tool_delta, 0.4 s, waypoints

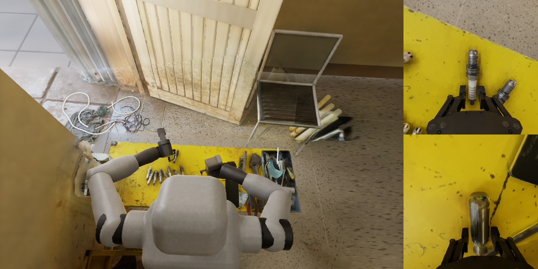R 74 1263 348, 0 100 0, 32 0 -95, 34. L -174 1263 487, -8 97 25, 95 0 30, 19. Camera 1284, 2 90 44, 100 -2 0

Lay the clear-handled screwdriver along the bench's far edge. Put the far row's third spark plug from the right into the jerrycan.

R501499501501500499466 L500501500500500500481
